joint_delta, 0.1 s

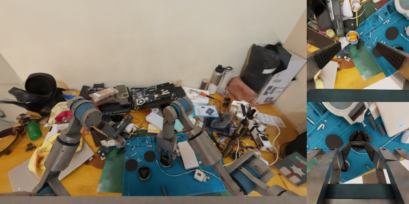R joints 141 -104 -120 -67 17 117 65, 377 -56 59, 0 0 -100, -47 -88 0, 42. L joints -109 -98 126 -114 -4 119 -10, 454 209 120, 22 -14 -97, -50 -87 1, 93. Torso joints 55. Base. Camera 50 2 766, 74 1 -67, 0 -100 -1

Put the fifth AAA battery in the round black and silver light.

R497497500499495501514497 B500500500
